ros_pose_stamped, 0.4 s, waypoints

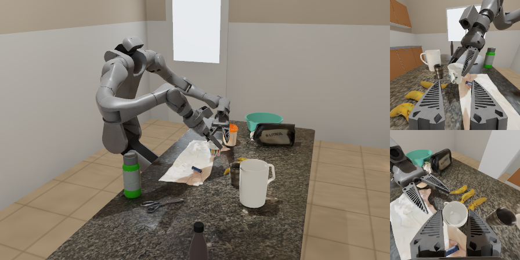R 494 -63 145, 42 48 -77, 75 -66 0, 79. L 481 18 134, 16 -94 -31, -99 -17 1, 93. Camera 970 -1665 829, -32 88 -34, 94 34 0
right_pose: {position: {x: 0.4941, y: -0.0634, z: 0.1447}, orientation: {x: -0.856, y: -0.390, z: -0.310, w: 0.139}}
right_gripper: {position: 0.0789}
left_pose: {position: {x: 0.4813, y: 0.0183, z: 0.1343}, orientation: {x: 0.619, y: -0.520, z: 0.448, w: 0.383}}
left_gripper: {position: 0.0933}

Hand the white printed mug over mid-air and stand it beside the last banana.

right_pose: {position: {x: 0.4943, y: -0.0635, z: 0.1449}, orientation: {x: -0.856, y: -0.389, z: -0.310, w: 0.139}}
right_gripper: {position: 0.0749}
left_pose: {position: {x: 0.4915, y: -0.0416, z: 0.1110}, orientation: {x: 0.591, y: -0.506, z: 0.476, w: 0.411}}
left_gripper: {position: 0.0950}
